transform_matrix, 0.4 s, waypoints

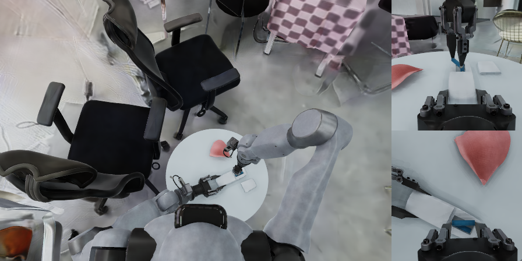R 384 -196 40, 0 1 -100, 80 -60 0, 43. L 338 -120 10, 40 -85 -34, -90 -43 0, 49. Camera -4 9 1279, 43 0 -90, 1 -100 0
right matrix: 0.602 0.798 0.005 0.384 0.798 -0.602 0.005 -0.196 0.007 0.001 -1.000 0.040; gripper: 0.043
left matrix: 0.150 -0.902 0.404 0.338 -0.310 -0.431 -0.847 -0.120 0.939 0.002 -0.345 0.010; gripper: 0.049

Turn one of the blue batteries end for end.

right matrix: -0.140 0.990 0.004 0.383 0.990 0.140 0.005 -0.200 0.005 0.005 -1.000 0.044; gripper: 0.038
left matrix: 0.157 -0.902 0.403 0.337 -0.320 -0.432 -0.843 -0.118 0.934 0.003 -0.356 0.006; gripper: 0.034
